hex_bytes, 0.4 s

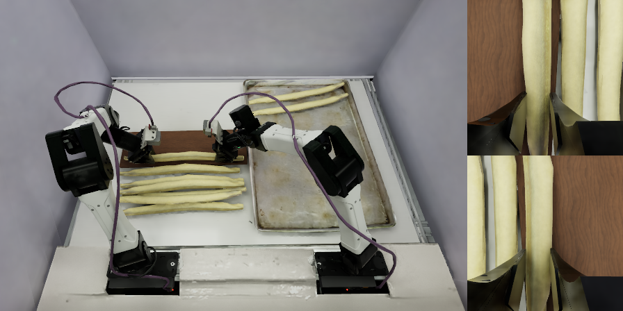R -56 819 469, -80 60 2, 4 1 100, 27. L -281 817 462, 69 72 6, 10 -2 -99, 26. Camera 859, 1 87 50, 100 -1 0

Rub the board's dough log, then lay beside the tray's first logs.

8658647C2800800800DAE82F79E7CA800800800DB7
